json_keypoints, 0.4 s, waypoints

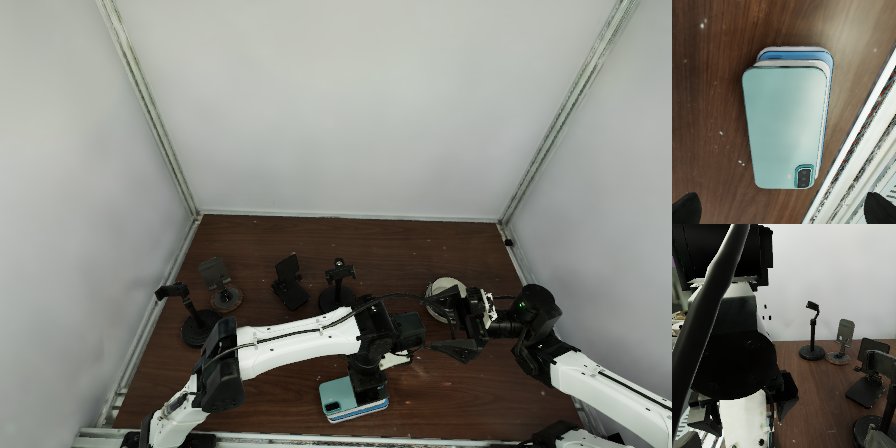R 193 -147 268, -2 100 -1, 100 2 -2, 89. L 132 -11 130, 0 2 -100, -96 -28 0, 88. Camera -124 49 876, 69 0 -72, 3 -100 2
{"right": {"points": [194.8, -267.2, 269.5, 138.4, -148.2, 269.2, 246.9, -146.3, 267.0]}, "left": {"points": [132.7, -14.0, 250.1, 80.7, -26.4, 129.9, 184.3, 3.5, 130.3]}}

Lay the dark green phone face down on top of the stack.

{"right": {"points": [194.8, -267.2, 269.4, 138.5, -148.2, 269.2, 246.9, -146.3, 266.9]}, "left": {"points": [132.3, -12.1, 257.8, 80.6, -27.3, 137.6, 185.2, 2.8, 138.1]}}
